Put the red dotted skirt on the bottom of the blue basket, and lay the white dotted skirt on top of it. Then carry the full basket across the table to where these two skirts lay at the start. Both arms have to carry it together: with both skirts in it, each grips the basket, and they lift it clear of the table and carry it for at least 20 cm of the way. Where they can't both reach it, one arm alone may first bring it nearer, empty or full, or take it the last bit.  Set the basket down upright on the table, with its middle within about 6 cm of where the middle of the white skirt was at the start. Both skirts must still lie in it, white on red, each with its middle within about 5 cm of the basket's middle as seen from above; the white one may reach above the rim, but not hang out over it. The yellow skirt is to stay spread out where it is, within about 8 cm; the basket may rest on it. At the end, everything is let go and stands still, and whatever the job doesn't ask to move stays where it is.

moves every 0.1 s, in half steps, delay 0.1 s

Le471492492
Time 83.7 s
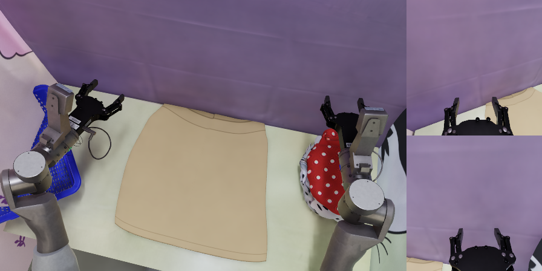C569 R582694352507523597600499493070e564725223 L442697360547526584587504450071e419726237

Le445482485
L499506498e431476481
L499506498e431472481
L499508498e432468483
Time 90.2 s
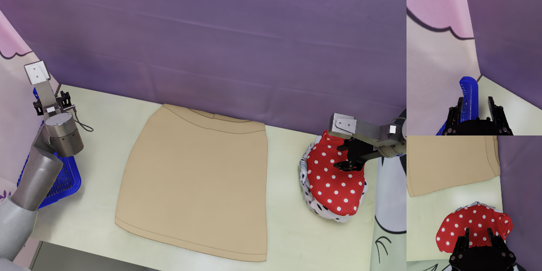C569 R584721323467594510528500596039e617657236 L392729371459561568590513542054e385702256

Le507508497
hold
hold
hold
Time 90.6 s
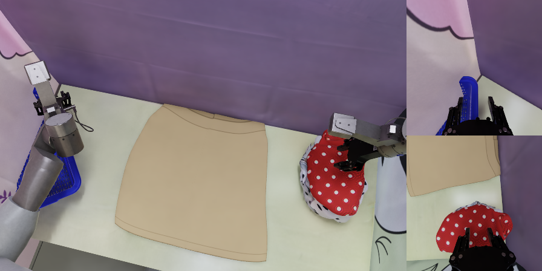C569 R584721323467594510528500596039e617658237 L392729371459561568590513542054e385703255

hold
R503512518500510500500 L497512482500504500500
R505526535500520500500 L495526465500506500500
R506538545500526500500 L494542474
R506538545500526500500e487500528 L496548491
R503528535500518500500e488492524 L497540499
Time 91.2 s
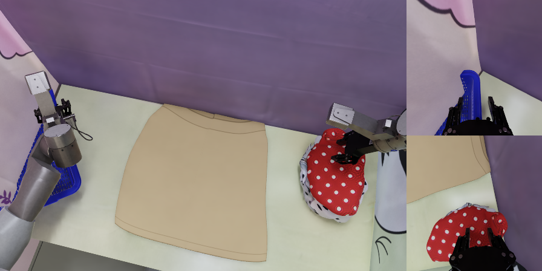C569 R585727331468594515544500590039e615659240 L391735367461561569591513539054e384703251

R506528521499512498500 L499522498
R504528516499508498500 L500506500e511512496
R504530509498506501500 Le511514496
R500524506500506500500
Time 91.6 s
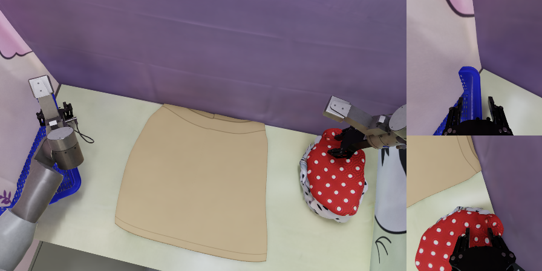C569 R586732335470594517550500587039e613659243 L391738367461561569591514539054e384704250

R502520506
R499516503
R499516503e498492505
R498516501e498490505
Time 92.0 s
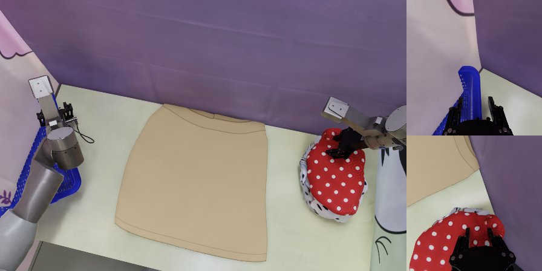C569 R586734336470594518551500586039e613660244 L391738367461561569591514539054e385705250

R503520497 Le511512496
R503518497 Le511514496
R504516494497500499461 L502502499500500500460
R504514494497500499461 L500500500500500500460
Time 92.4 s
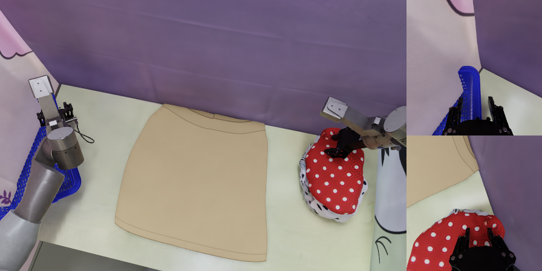C569 R586735336470594519551499586026e613659245 L391738367461561569591513539042e386706249

R504514494497502499474 L500500500500500500460
R502510495497500499491 L500498500500500500477
R502508495499500498491 L500500500500500500482
R503506497499500498491 L500500500500500500482
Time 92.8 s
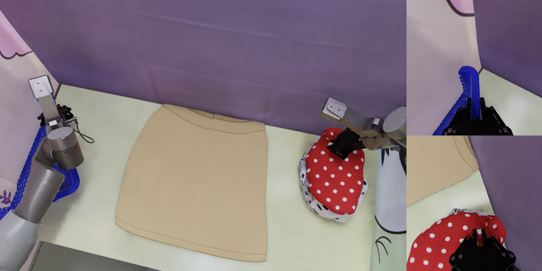C569 R586736336470594518551499586010e613659245 L391738367461561569591514539018e386706249

R503506497 L502500499500500500482
R501504497
R501504497
R501504497
R501504497
R501504497
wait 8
R501480497501500502491 L506476500
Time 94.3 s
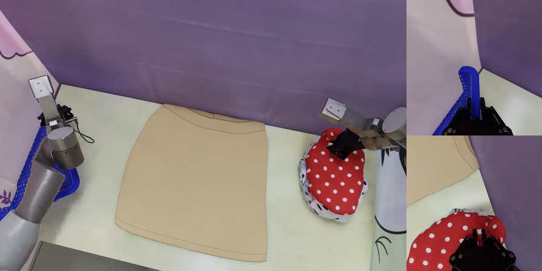C569 R586737336471594518551499586009e613659244 L391738367461561569591514539018e387706250

R501458497 L513452499500502500490
R498432501504502505491 L536448505503510501490
R492416507507502508491 L554460507503516501490
R490414508507500508491 L563474504501518502490
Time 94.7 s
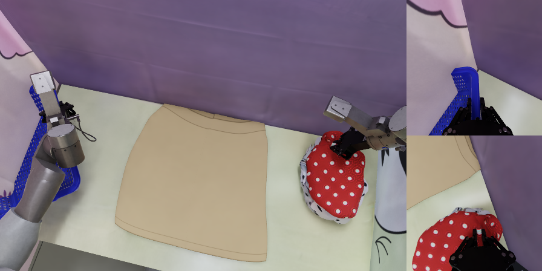C569 R586728334468593518552502585009e614656242 L399731367466562571593513533017e388707251

R482414505509500507491 L563482504503518501490e517514504
R477412500509500507491 L570490503503520501490e519516504
R473412497509500507491 L575498501500520500490
R481436501508500505491 L548496503500514500490
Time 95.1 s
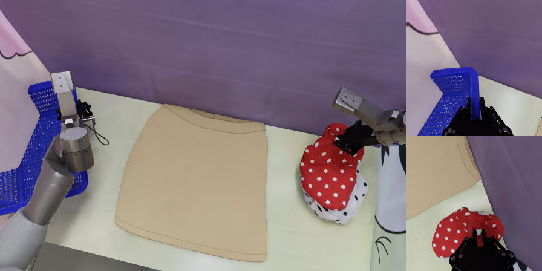C569 R583716333465591520552502585009e616653239 L411730367474562574597514522017e389708252

R475440497508500505491e506470483 L548494501502514499490
R466432489507500506491e507468478 L557494498503516501490
R463422488508500505491 L571494496501518502490
R474442495508500505491 L549494499501512502490
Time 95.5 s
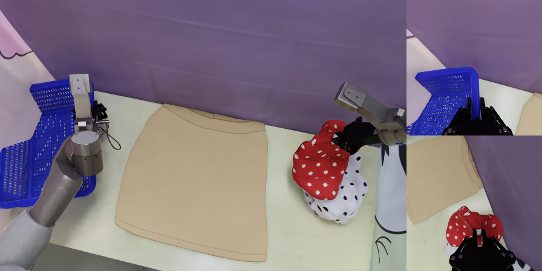C569 R577704330461589522553502585009e617648236 L424730366484562577599513510017e391709253

R472444494508500505491 L548494497503512501490
R463436486507500506491 L557496491503514501490
R453424484509500507491 L572498487500516500490
R469444491508500505491 L548496492500510500490
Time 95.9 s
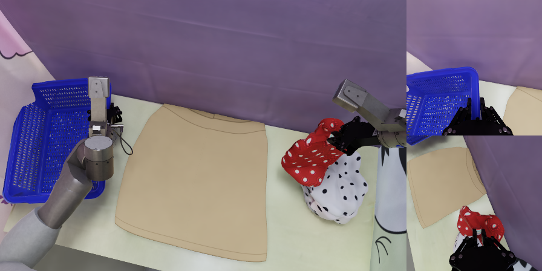C569 R570695326458587525553502585009e618646233 L436730364491562578599513500017e393710255

R469444492508498505491e501478485 L548494492503510501490
R463436486507500506491e501474485 L557494487503512501490
R458426484508500505491 L572496481500514500490
R473448491508500503491 L543494490501508502490
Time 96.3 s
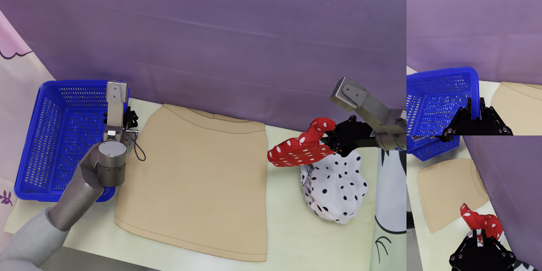C569 R564686323454585527554502584009e618643230 L447730362498562579599513492017e396712256

R476454492508500503491 L545494489503508501490
R473452491508500505491 L556496483503510501490
R466442489508498505491 L572498477500512500490
R478458493508500503491e499480492 L544496485502508499490
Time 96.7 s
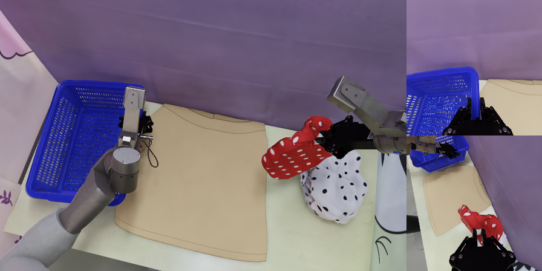C569 R559679321452583529554502584009e618642228 L458730358503562579598514486017e400714258

R489474500e499480492 L544494487502508499490
R501486502 L553496482501508502490
R499486503 L572496475501512502490
R497488503 L546496485502508499490
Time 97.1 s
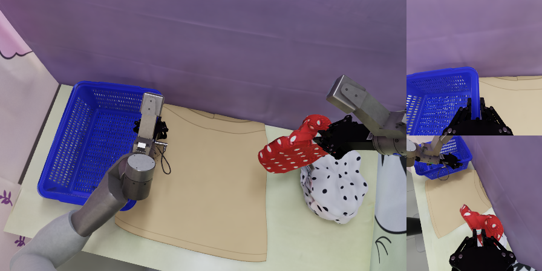C569 R558677320452582530554501584009e618640227 L468730355507562578597514481017e404716259

R497488503 L544496485502508499490
R498490501 L553496482503508501490
R498492501 L572498475500512500490
R498496501e497484497 L546498485500508500490
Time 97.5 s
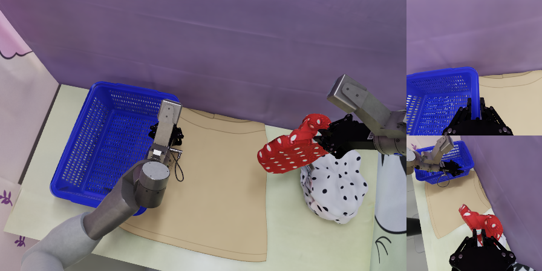C569 R558676320452582531554500584009e618639227 L481729350514562578595513473017e410719260

Re497482497 L542498486503506501490
L551498483503508501490
L571500473500512500490
L542496486501506502490e535512495
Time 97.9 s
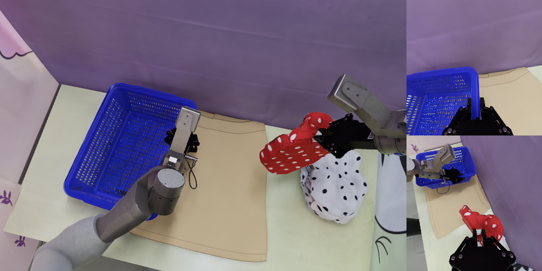C569 R558675321452582531554499584009e618638226 L490729346518561577594513468017e415720261

L538502488501506502490e529512493
L537508486500506500490
L544512481500508500490
Re497486499 L534506489
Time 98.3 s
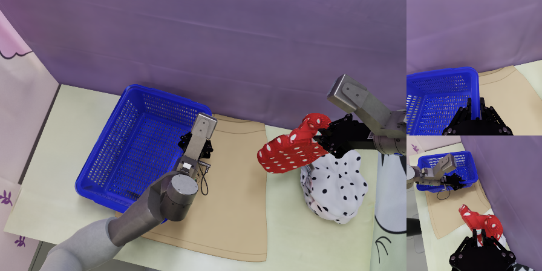C569 R557675320452582531554500584009e618637226 L500730342522561576592513463017e421722261

Re497486499 L523504493500504500490
L510510498
L503516501e501504487
L499518503e501506485
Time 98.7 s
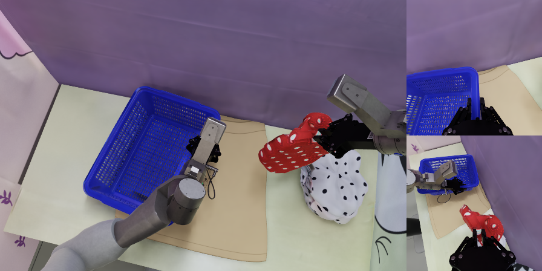C569 R557676320452582531554500584009e618636226 L503732342524561576591513461017e423723261

L499520498
L499520498
L501522497
L501524497
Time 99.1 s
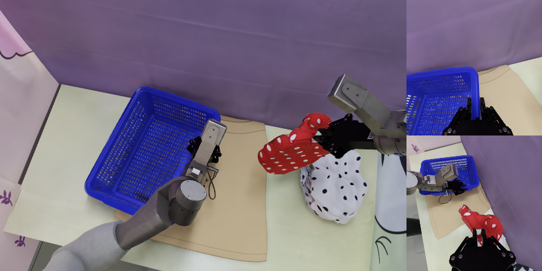C569 R557675320452582531554500584009e618636226 L504734342523560576591513461017e423723260

Re497488499 L501520497
Re497488499 L499514496498502501523
L497510499498502501523e499504487
L496508500501500502520e504504488
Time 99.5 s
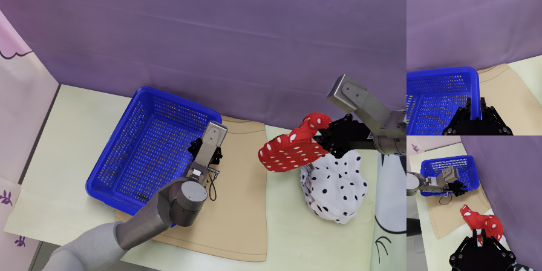C569 R558676320452582531554500584009e617635226 L504736341524561575591513460035e422723259

L496504501500498500505
L498504501
L496500501
L496500501
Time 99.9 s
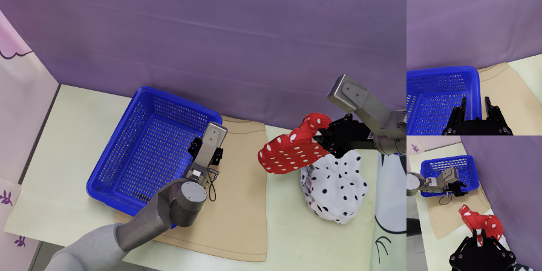C569 R557675320452582531554500584009e617635225 L504737341524561575591513461040e423724258

hold
hold
hold
hold
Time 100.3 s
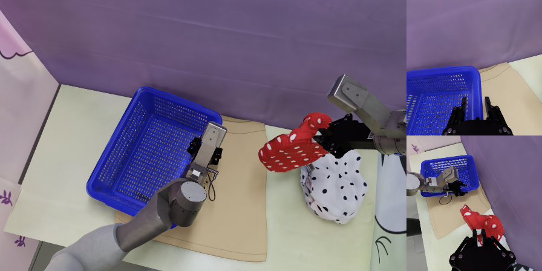C569 R557675320452582531554500584009e617635225 L504737341523561576591514461040e422724258

hold
hold
hold
hold
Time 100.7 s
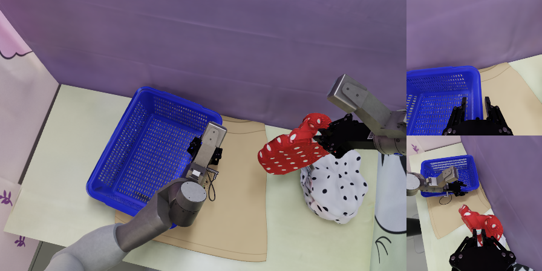C569 R557676320452582531554500584009e617635225 L504737341524561576591513461040e422724258

hold
hold
hold
hold
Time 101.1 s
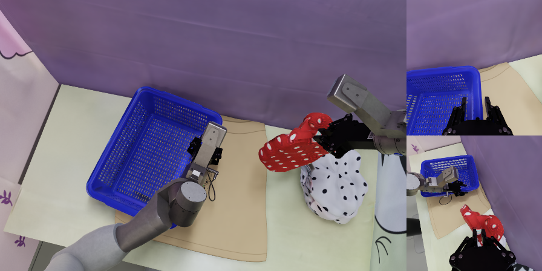C569 R557676320452582531554500584009e617635225 L504737341524561576591513461040e422724258

hold
hold
hold
hold
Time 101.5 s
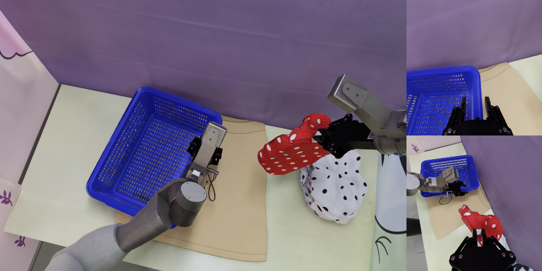C569 R557676320452582531554500584009e617635225 L504737341524561576591513461040e422724258

hold
hold
hold
hold
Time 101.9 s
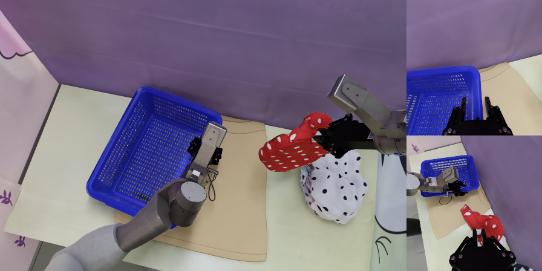C569 R557676320452582531554500584009e617635225 L504737341524561576591513461040e422724258

hold
hold
hold
hold
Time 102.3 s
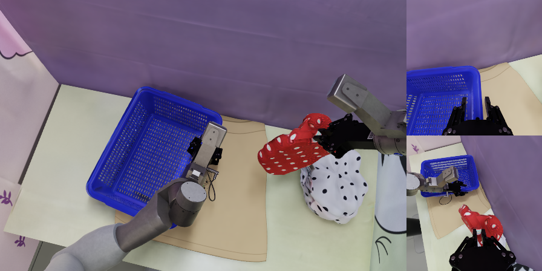C569 R557676320452582531554500584009e617635225 L504737341524561576591513461040e422724258

hold
hold
hold
hold
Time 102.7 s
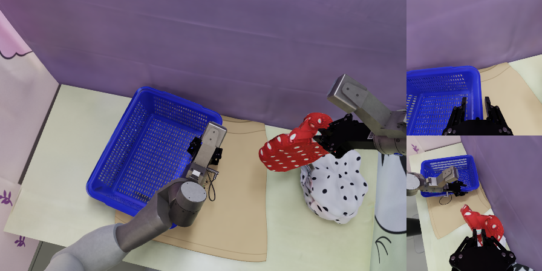C569 R557676320452582531554500584009e617635225 L504737341524561576591513461040e422724258

hold
hold
hold
hold
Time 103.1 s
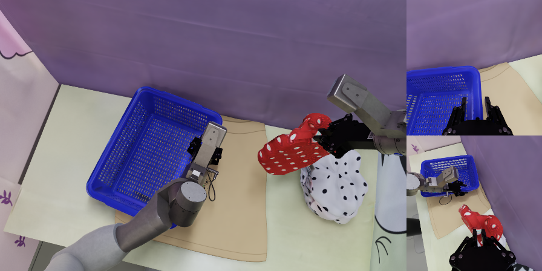C569 R557676320452582531554500584009e617635225 L504737341524561576591513461040e423724258

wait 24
L502474499
L502448499
R482500498 L478442509496498495500
R464500496 L451452517491498493500
R459500494 L443464520492496495500
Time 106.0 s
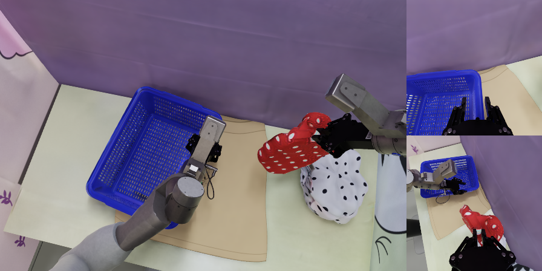C569 R554675320452582532554500584009e617634226 L500728342525564573591510459040e425724257

R450500493 L440480521492496495500
R439498491500498500492 L432494519488498492500
R429498489 L418496525487496494500
R457500493 L445496519493496498500e437474526
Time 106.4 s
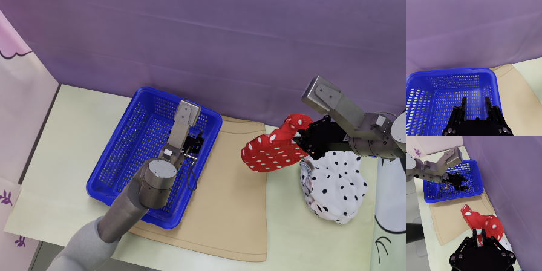C569 R545675320451581532554500584009e616634229 L490726344528568567591502459040e421723258

R454502492500496500492 L444492521495496498500e438472524
R440500493 L436496518490500495500
R423500489 L418494527490496495500
R451500491e487480516 L447498518493496498500e435462514
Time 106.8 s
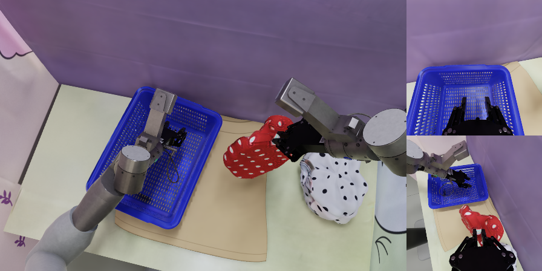C569 R534675318451581531553500585009e614632234 L479725347530572563592496460040e409718261

R451502491501498502492e486476514 L446500516492498497500e423448517
R442500494 L434498519490502495500
R427500489 L414498527488498496500
R452500493 L443500518491496499500e442450505
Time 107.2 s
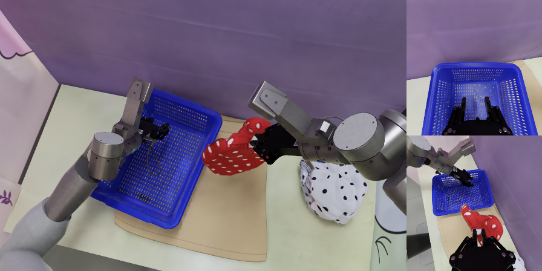C569 R521675317450581532553500585009e610629239 L466725350534575556591488460040e395708262

R452500493 L444500517490496497500e436438505
R440500493501498502492e473472523 L435500516488502496500
R425500488e464464529 L416498526488498496500
R457502493 L444500517492498497500e457448495
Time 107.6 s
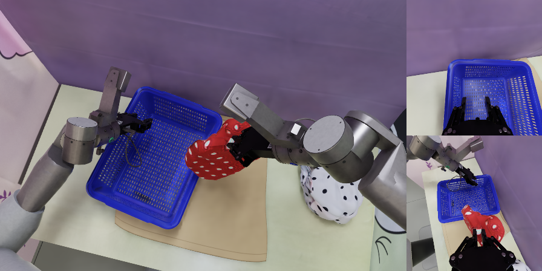C569 R509675316449580531553500585009e606625244 L455725353537578550590482461040e385699262

R454502492 L450500515492498497500e454438498
R440500493 L439504513489500498500
R424498491 L426502520488498496500
R451496495 L453500516493498498500e472452500
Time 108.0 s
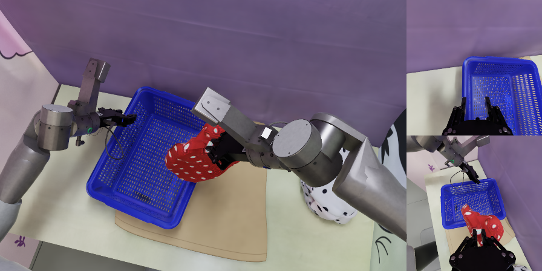C569 R498675314449580531553500585009e599621249 L444725356541580544589476462040e378690261

R453496494503496501492 L464500512495498498500e470442501
R438496496e458472520 L462502508493502498500
R423498489e446468527 L453502512493500498500
R457500495 L471498509e484458502
